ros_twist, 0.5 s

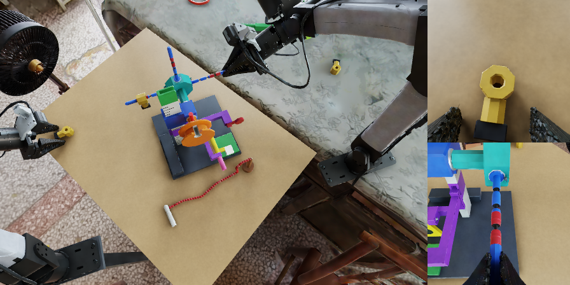R 295 -132 161, -4 87 -49, 100 3 -2, 8. L 346 361 19, 16 -70 -70, -97 -24 1, 54. Camera -83 15 709, 36 -10 -93, -32 -95 -2

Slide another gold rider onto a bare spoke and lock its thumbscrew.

right_twist: {linear: {x: 0.000, y: 0.000, z: 0.000}, angular: {x: 0.00, y: 0.00, z: 0.00}}
right_gripper: {position: 0.005}
left_twist: {linear: {x: 0.000, y: -0.001, z: 0.000}, angular: {x: 0.00, y: 0.00, z: 0.00}}
left_gripper: {position: 0.054}
